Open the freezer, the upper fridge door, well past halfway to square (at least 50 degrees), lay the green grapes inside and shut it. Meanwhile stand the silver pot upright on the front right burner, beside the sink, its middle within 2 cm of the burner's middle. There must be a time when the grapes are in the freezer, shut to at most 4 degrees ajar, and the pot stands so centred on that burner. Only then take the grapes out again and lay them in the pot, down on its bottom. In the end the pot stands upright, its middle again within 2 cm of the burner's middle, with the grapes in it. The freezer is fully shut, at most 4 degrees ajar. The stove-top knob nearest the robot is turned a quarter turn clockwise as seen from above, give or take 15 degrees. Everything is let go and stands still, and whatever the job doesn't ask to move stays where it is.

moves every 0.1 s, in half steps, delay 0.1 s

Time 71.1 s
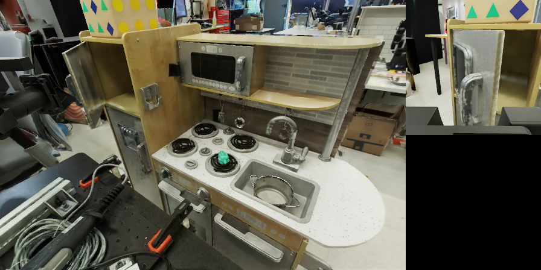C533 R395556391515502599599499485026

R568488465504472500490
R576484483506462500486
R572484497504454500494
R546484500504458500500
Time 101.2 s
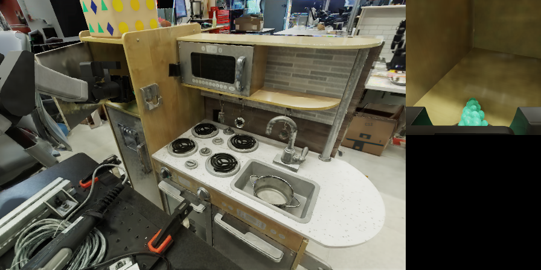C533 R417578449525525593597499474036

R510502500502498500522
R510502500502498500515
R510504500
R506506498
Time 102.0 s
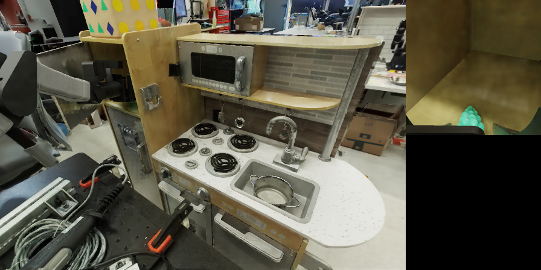C533 R419577449524524594597500475059

R498510496
R498510496
R498512496
R498510496
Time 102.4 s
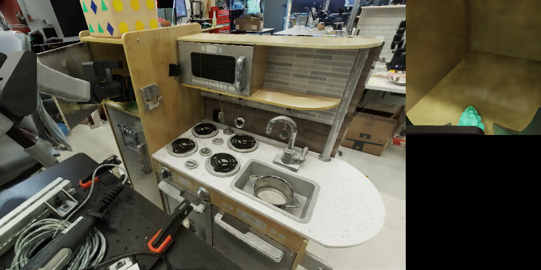C533 R419578449524524594597500475059

R498506498
hold
hold
hold
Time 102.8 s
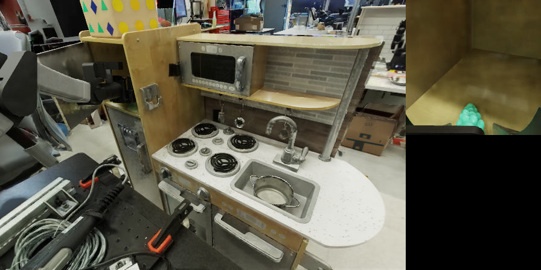C533 R419578449524525594597500475059

R498488502
R500476504502500500500
R496464492
R492450480506500500500
R484440454504500500500
R483410438
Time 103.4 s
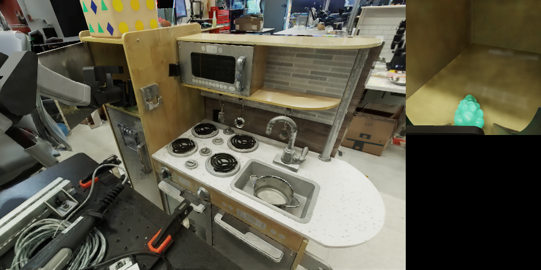C533 R418582444524527593597500475059

R485410450506500498500
R479408450510498498495
R473406444512498498495
R471410440512498500500
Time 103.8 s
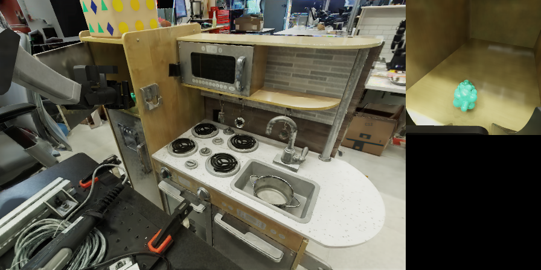C533 R417580433524530592597499475051

R469412438512496500490
R471418432514496500495
R471426426512496500491
R477432450512496500500
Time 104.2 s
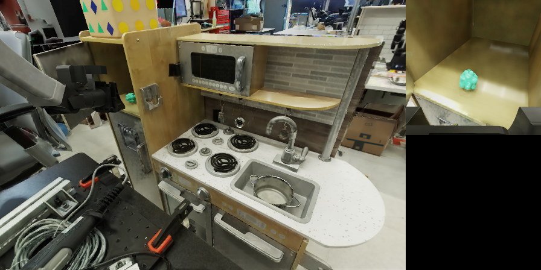C533 R413576418522530593597499477039

R473434452512496500490
R469436444514494500496
R465436430514494500492
R469436452514496500500
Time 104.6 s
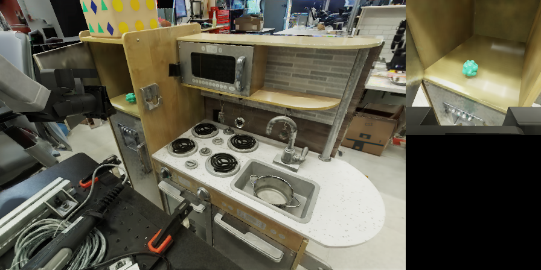C533 R410576408520529593598499479027

R462440456514496500490
R457446450516498500495
R449452437516498498493
R462452456514500500500
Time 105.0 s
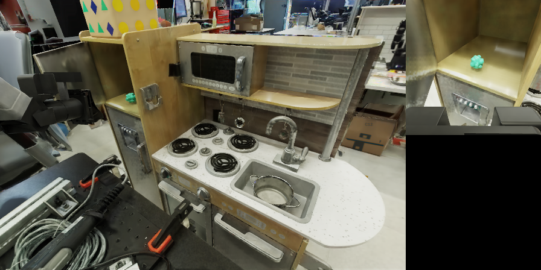C533 R403575398517527595599499483021

R462454458516504500490
R458452456520506500494
R447458445520506500493
R458462460516506502500
